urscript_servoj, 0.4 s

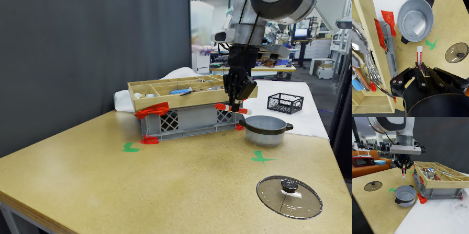R joints -11 19 13 -129 2 152 -58, 562 34 130, 7 9 -99, -83 56 -1, 16. Camera 322 575 315, 61 -71 -35, -77 -64 -4
servoj([-0.1888, 0.3380, 0.2241, -2.2476, 0.0396, 2.6547, -1.0072])
rq_move(209)

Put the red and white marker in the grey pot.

servoj([-0.3824, 0.2139, 0.3038, -2.4038, 0.2930, 2.7063, -1.3363])
rq_move(254)
